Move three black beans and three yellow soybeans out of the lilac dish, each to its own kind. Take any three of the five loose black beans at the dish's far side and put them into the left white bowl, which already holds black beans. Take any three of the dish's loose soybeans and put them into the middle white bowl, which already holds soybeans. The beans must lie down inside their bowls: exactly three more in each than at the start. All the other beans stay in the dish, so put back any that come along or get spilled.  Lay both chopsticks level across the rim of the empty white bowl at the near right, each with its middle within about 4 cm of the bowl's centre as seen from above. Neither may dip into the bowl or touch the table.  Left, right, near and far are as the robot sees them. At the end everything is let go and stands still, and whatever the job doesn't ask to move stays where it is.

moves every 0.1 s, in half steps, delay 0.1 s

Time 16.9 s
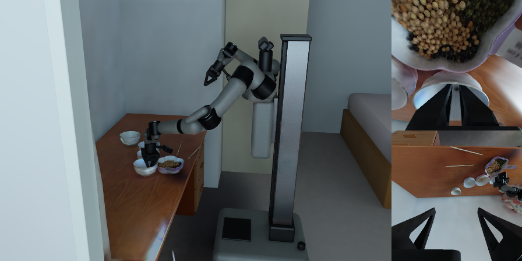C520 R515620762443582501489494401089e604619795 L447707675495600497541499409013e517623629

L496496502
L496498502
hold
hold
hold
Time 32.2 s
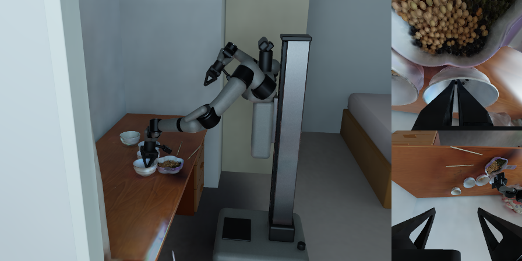C520 R515620762443582501489494401089e604619795 L443706677486599494536499407008e516622630

L502506502
L500504502
L500504502
L500504502
L500504502
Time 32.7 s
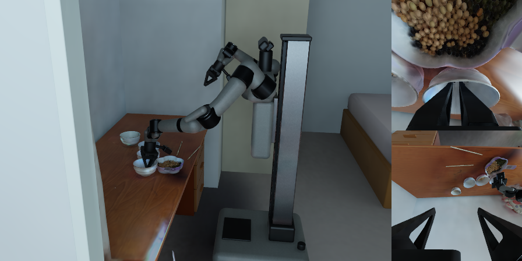C520 R515620762443582501489494401089e604619795 L443706678486599494535499406012e516623631

L502504502
hold
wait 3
L500484500
L500466500
L507432505500496500500
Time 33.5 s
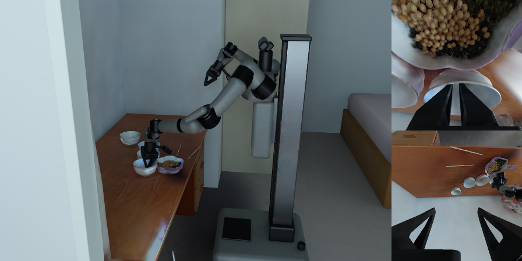C520 R515620762443582501489494401089e604619795 L444706678486599495535500406012e516623630

L511406509498492502500
L529430522497482504500
L550472532496474501500
L565502532498476496500
L558518529498478496500
